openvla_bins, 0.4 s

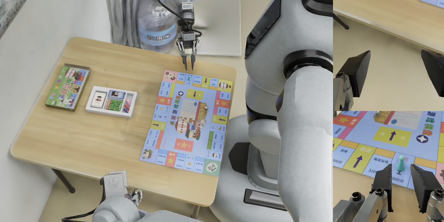R 94 -176 1344, 8 100 -3, -100 8 -4, 23. L -125 237 977, -6 3 100, 99 -11 7, 61. Camera 1101, -1 -52 -86

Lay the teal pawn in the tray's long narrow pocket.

128 128 128 128 128 128 61 128 128 128 128 128 128 159
